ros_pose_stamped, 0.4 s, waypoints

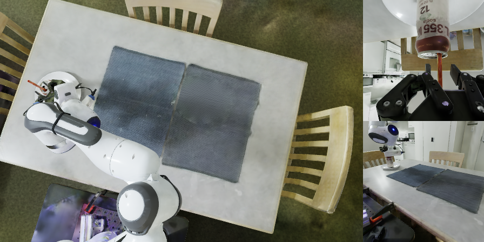R 534 382 158, 29 81 -50, -94 34 -1, 40. Camera 391 -190 1253, 14 3 -99, 26 -97 1
pose: {position: {x: 0.5342, y: 0.3816, z: 0.1581}, orientation: {x: -0.499, y: 0.707, z: 0.286, w: 0.410}}
gripper: {position: 0.0404}

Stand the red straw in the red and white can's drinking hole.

pose: {position: {x: 0.5260, y: 0.3594, z: 0.1672}, orientation: {x: -0.499, y: 0.708, z: 0.289, w: 0.409}}
gripper: {position: 0.0801}
